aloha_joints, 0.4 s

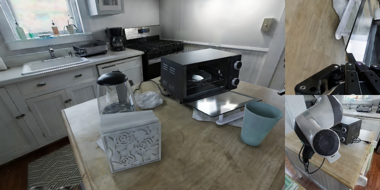R joints -21 14 -43 -138 64 108 -43, 345 -285 97, 60 52 -61, 63 17 76, 0. Camera 300 455 390, 71 -52 -48, -62 -78 -6
[-0.358, 0.252, -0.747, -2.402, 1.122, 1.880, -0.742, 0.00]

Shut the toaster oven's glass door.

[-0.415, 0.488, -0.650, -2.323, 1.313, 1.819, -0.789, 0.00]
